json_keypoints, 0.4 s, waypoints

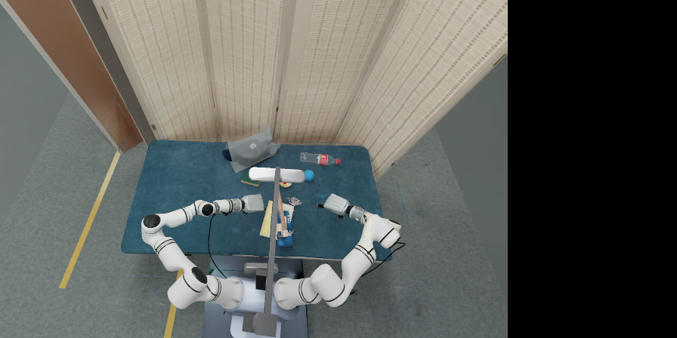R 377 -348 166, -27 15 -95, 49 87 0, 98, tips -42 68 138, -53 158 137, -39 80 76, -54 83 61, -64 75 55. L 370 27 176, -2 -1 -100, 20 -98 0, 60, tips -3 78 139, 13 132 150, 18 84 88, 28 75 77, 50 74 67. Camera -84 33 1412, 49 0 -87, 2 -100 1
{"right": {"points": [408.9, -366.5, 280.0, 348.4, -399.7, 165.4, 405.9, -296.5, 166.0], "thumb": [-41.7, 68.2, 137.6], "index": [-52.7, 157.6, 137.1], "middle": [-39.0, 79.6, 75.8], "ring": [-53.6, 82.6, 61.1], "little": [-64.4, 74.8, 55.0]}, "left": {"points": [372.4, 27.3, 296.3, 377.8, -12.8, 176.3, 361.4, 65.9, 176.2], "thumb": [-2.6, 78.3, 139.4], "index": [12.7, 132.1, 149.7], "middle": [17.8, 84.1, 88.2], "ring": [28.4, 75.2, 77.5], "little": [50.0, 74.0, 67.4]}}

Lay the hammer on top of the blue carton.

{"done": true}
